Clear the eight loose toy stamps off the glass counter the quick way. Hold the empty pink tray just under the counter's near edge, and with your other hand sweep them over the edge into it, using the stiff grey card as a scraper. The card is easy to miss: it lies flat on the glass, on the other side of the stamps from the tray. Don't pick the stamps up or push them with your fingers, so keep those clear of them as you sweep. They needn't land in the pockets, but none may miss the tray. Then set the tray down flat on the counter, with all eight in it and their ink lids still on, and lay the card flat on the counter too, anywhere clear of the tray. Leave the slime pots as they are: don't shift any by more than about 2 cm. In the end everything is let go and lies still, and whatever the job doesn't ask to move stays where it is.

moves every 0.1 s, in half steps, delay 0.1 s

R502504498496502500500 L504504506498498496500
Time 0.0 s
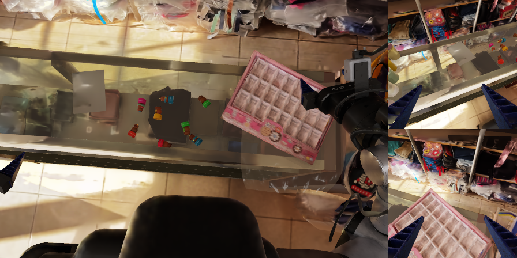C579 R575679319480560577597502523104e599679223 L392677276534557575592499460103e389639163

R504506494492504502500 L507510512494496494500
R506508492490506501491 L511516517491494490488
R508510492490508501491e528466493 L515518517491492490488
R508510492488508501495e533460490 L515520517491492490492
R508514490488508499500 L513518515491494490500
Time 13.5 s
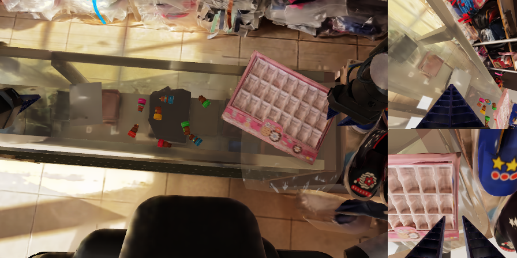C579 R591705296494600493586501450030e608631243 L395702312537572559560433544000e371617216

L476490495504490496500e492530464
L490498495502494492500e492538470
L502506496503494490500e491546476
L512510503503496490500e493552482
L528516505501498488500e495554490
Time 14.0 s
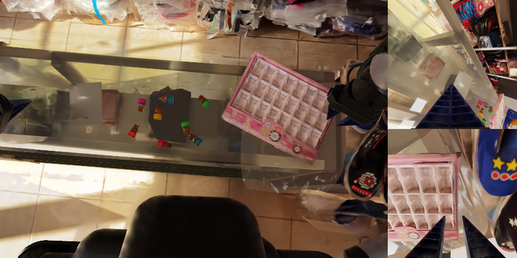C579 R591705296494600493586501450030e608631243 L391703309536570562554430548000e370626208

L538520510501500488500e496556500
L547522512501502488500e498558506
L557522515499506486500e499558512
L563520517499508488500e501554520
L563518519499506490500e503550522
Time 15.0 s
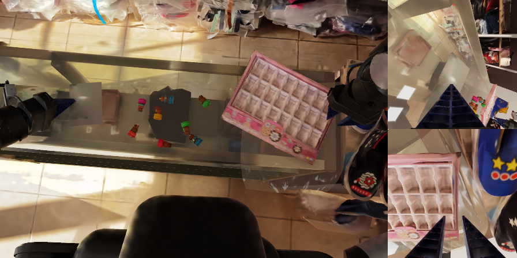C579 R591705296494600493586501450030e608631243 L416715313552565555545424548000e370649213

L532500510500506496500e503516516
L520496509e503508510
L508494508e502504506
L502494506
L502494504
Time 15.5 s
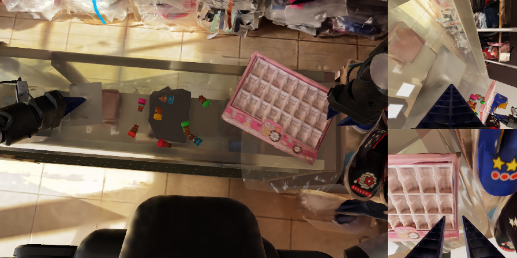C579 R591705296494600493586501450030e608631243 L421716314555565553545424546000e370652216

L500494504
L500496504
L500494504
L500496504
L500498502
L500498502
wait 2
L500502500
L500506500
L500508500
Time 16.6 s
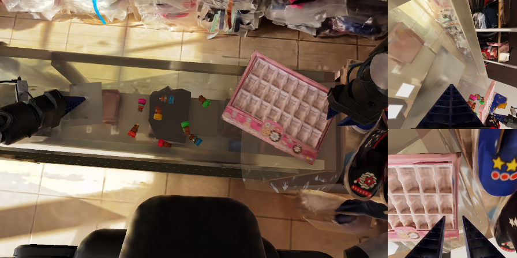C579 R591705296494600493586501450030e608631243 L421716315555564553545423546000e371653216

L500506500
L500506500
L500508500
L500508500
L500506500
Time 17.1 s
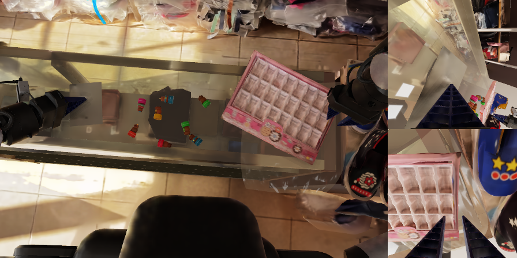C579 R591705296494600493586501450030e608631243 L421717315555564553545423546000e371654217

L500506500
L500508500
L500508500
L500506500
L500508498
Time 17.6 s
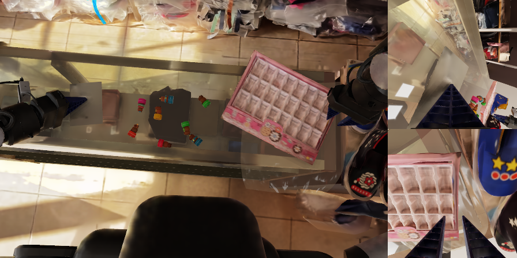C579 R591705296494600493586501450030e608631243 L422718315555564553545423546000e371655217

L500500500
hold
hold
hold
L500502494
L501504490
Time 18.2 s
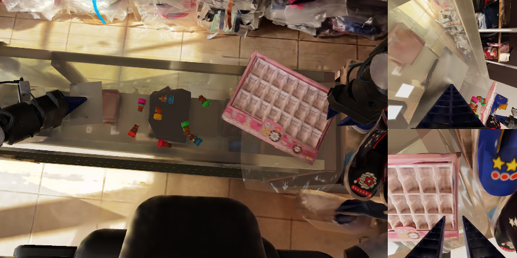C579 R591705296494600493586501450030e608631243 L422718315555564554545423546000e371655216

L497504480
L495504472
L498504466
L498504466
L497504474
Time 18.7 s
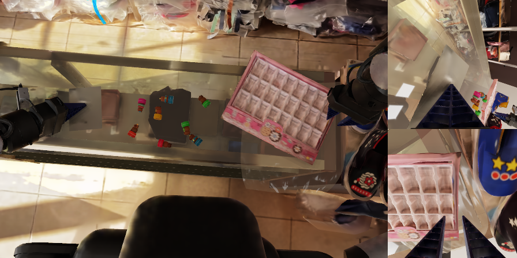C579 R591705296494600493586501450030e608631243 L421718310555564554545423546000e370653212

L497504476
L498504470
L498504466
L496504466
L496504466
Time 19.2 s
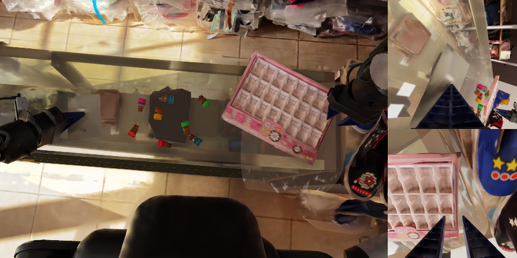C579 R591705296494600493586501450030e608631243 L421718304555564554545423545000e370651206

L497504476
L499504476
L497504472
L498504468
L498504468
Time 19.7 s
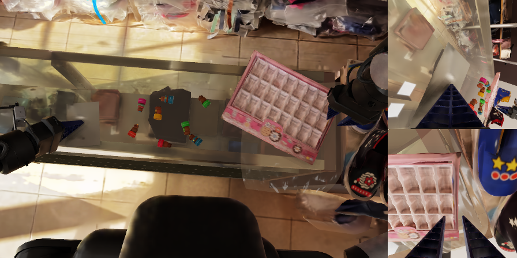C579 R591705296494600493586501450030e608631243 L420718298555564554545423545000e371650200

L498504468
L497504474
L497504476
L497504476
L497504478
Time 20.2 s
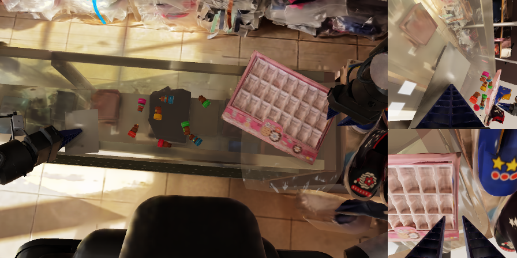C579 R591705296494600493586501450030e608631243 L420718292555564554545423545000e372649194

L499504480
L499504480
L499504482
L499504484
L499504484
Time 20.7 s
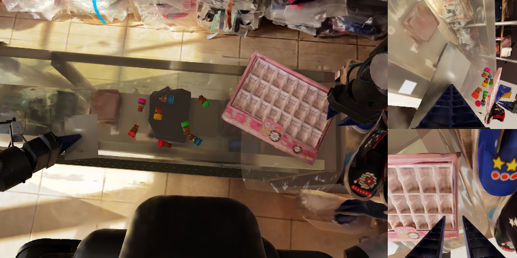C579 R591705296494600493586501450030e608631243 L420718288555564554545423545000e373649191

L497504484
L499504488
L499504490
L499504488
L499504488
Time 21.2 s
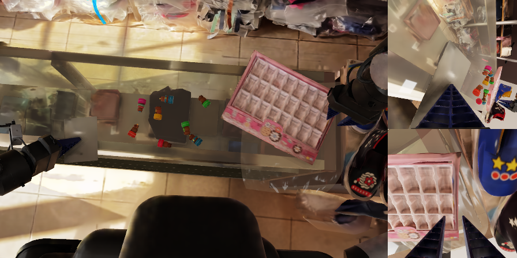C579 R591705296494600493586501450030e608631243 L419718286555564554545423545000e374649189

L499504490
L498492492
L498482494
L500486498
L500496498
